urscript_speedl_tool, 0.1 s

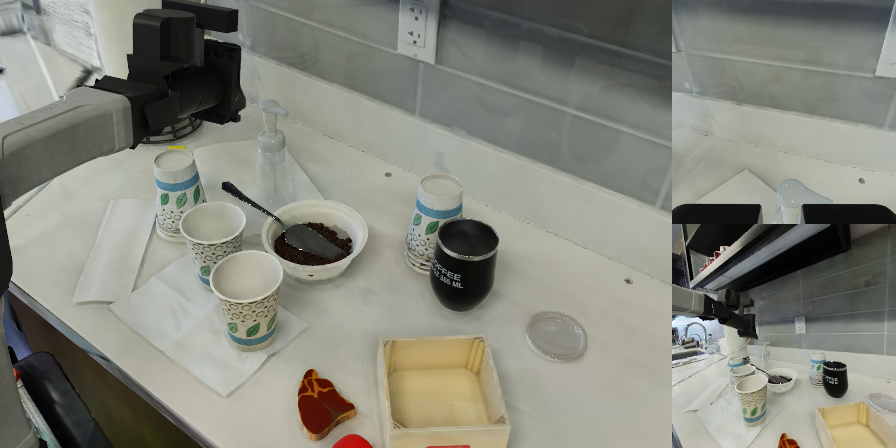R -135 476 837, 38 28 88, 92 -1 -39, 0. Camera 696, 0 64 77, 100 0 0

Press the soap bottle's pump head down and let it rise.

speedl(in_tool([0.017, -0.007, 0.068, 0.00, 0.00, 0.00]), a=5)
rq_move(255)
